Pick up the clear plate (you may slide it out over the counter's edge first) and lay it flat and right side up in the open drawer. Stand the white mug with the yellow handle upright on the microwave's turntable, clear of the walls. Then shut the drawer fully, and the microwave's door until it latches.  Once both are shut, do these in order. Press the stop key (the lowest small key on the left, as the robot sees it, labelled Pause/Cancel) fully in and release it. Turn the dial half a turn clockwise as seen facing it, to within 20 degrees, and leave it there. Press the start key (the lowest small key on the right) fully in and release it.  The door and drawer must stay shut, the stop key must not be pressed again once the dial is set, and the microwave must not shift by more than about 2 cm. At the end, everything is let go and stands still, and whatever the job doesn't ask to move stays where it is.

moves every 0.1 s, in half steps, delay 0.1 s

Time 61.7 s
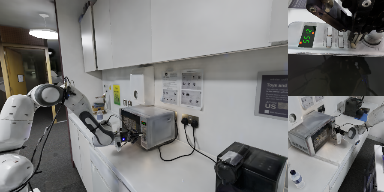C508 R500610499594503535502400504000e382522419

R525508513
R525508513
R525508513
R525508513
R525508513
R525508513
R525508513
R525508513
R525508513
R525508513
R510508502
R493508490
R477508479
R460508467
R452506461
R447498461
R456490471
R465488480501502494500
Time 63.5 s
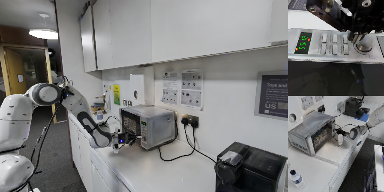C508 R496612495594505534504400505000e381521417

R475504487500494500540
R483520490500486504540
R490536493500478511540
R498544490498476514540
R511536494499482513538
